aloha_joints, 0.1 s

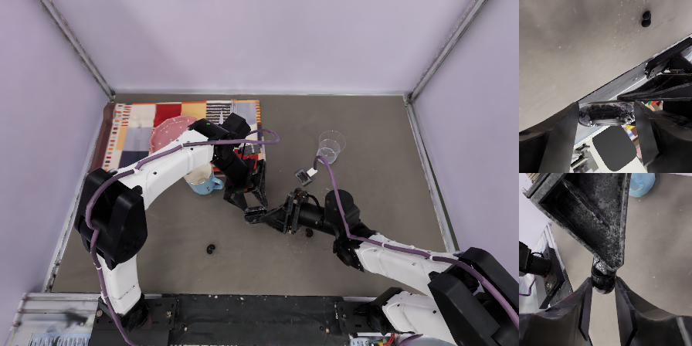R joints 33 81 21 44 -32 37, 227 -24 128, 37 90 -24, 57 -42 -71, 25. L joints -33 117 94 -61 34 -30, 262 8 120, -25 -51 -82, -1 -85 53, 60. Camera 12 -10 801, 45 1 -89, 1 -100 0
[-0.578, 2.040, 1.643, -1.069, 0.598, -0.527, 0.68, 0.581, 1.418, 0.371, 0.766, -0.565, 0.641, 0.28]

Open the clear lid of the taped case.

[-0.583, 2.049, 1.645, -1.071, 0.622, -0.520, 0.45, 0.542, 1.501, 0.328, 0.967, -0.700, 0.433, 0.11]
